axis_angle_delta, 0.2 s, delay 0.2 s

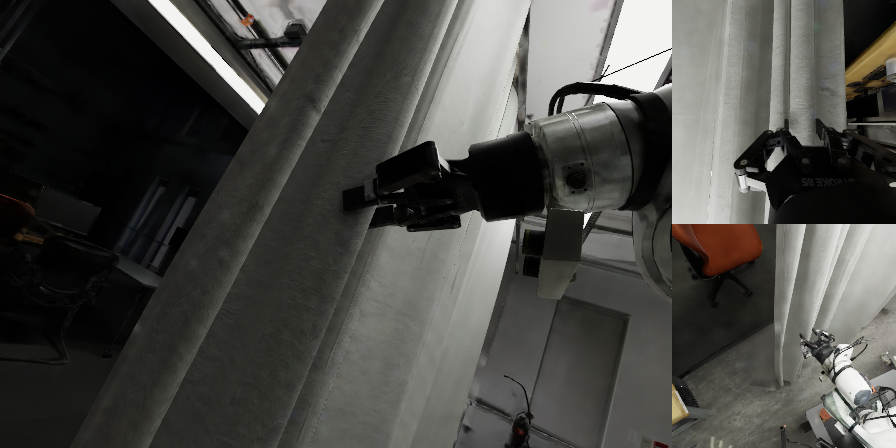R 461 179 559, 89 12 -44, -14 99 -1, 49. Camera 247 456 462, 64 -74 20, -74 -54 39

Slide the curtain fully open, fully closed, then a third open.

position: 1.6 -10.5 0.2; rotation: 0.69 -0.71 0.15 1.5; gripper: 0.9
